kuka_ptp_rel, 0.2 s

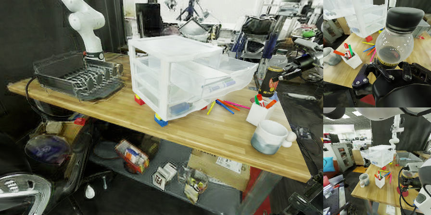R joints -16 48 -35 -97 80 97 40, 581 -291 151, 50 66 -56, 78 -62 -3, 68. Camera 189 539 450, 73 -40 -56, -47 -88 2

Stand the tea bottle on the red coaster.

PTP_REL {A1 -0.27, A2 0.64, A3 0.23, A4 0.37, A5 0.35, A6 -0.04, A7 -0.50}
GRIP(28.0)
